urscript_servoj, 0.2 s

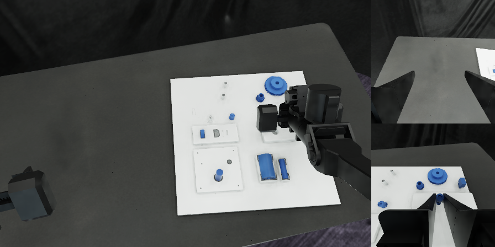R joints -11 105 55 12 0 0, 471 -341 75, 77 -15 -62, -19 -98 0, 9. L joints -1 71 75 -44 0 -1, 357 241 291, 77 -2 -64, -1 -100 2, 86. Camera 152 -6 749, 44 -10 -89, -25 -97 -1
servoj([-0.1846, 1.8243, 0.9539, 0.2094, -0.0004, -0.0020]) # right
rq_move(228) # right
servoj([-0.0194, 1.2364, 1.3076, -0.7647, 0.0044, -0.0201]) # left
rq_move(0) # left

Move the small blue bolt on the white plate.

servoj([-0.0869, 1.7296, 0.9178, 0.0648, -0.0049, -0.0241]) # right
rq_move(243) # right
